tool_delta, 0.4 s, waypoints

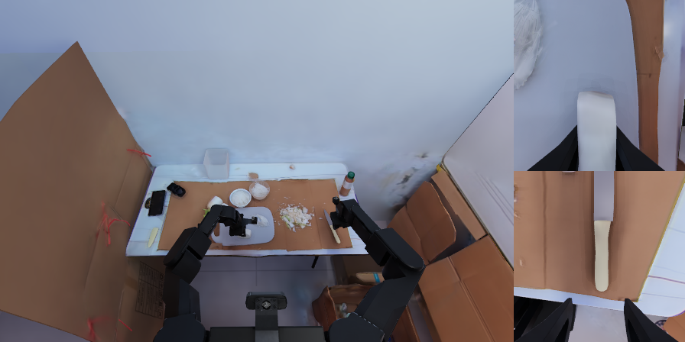R 375 1091 610, 0 100 0, 98 0 18, 43. L -75 1143 608, 35 94 0, 0 0 -100, 26. Camera 1183, -1 75 66, 100 1 0

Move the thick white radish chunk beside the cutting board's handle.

R500500500500500500502 L509502476500500500488
